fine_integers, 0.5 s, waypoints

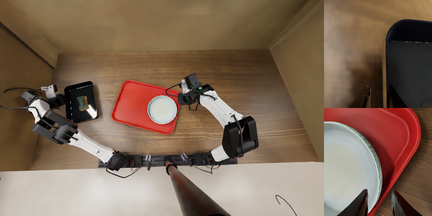R 331 -84 94, 18 34 -92, 18 -93 -31, 23. L 397 650 33, 60 -3 -80, 24 -95 22, 18. Camera 31 28 896, 31 0 -95, -3 -100 0
33148,-8390,9387,-27856,-2169,-2931,2331,39672,65024,3340,28278,4564,9292,1789

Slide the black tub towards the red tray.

33142,-8383,9379,-27850,-2157,-2953,2452,40224,64727,3305,28391,4847,9089,953
